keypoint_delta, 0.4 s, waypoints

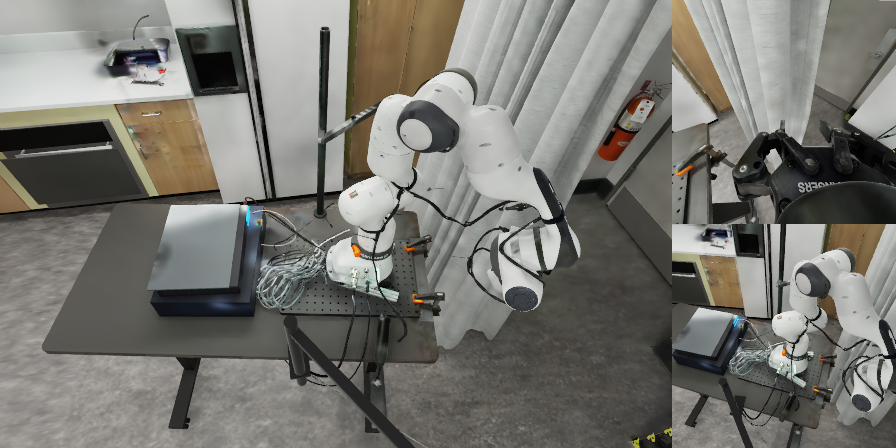R 572 950 683, 45 48 75, 86 -1 -51, 64. Camera 1155, 0 77 64, 100 0 0

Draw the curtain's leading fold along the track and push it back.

R608495618536476500518477489
